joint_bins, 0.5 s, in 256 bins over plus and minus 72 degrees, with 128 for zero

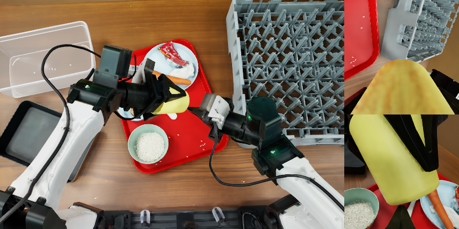R joints 22 65 28 17 -36 -20, 269 -26 203, 45 84 -29, 89 -44 11, 0. L joints -18 86 67 -41 46 -48, 291 20 217, 9 -80 -60, 23 -57 79, 66. Camera 40 23 891, 30 0 -95, -3 -100 -1

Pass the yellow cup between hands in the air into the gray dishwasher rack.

128 128 128 128 128 128 0 128 128 128 128 128 128 69
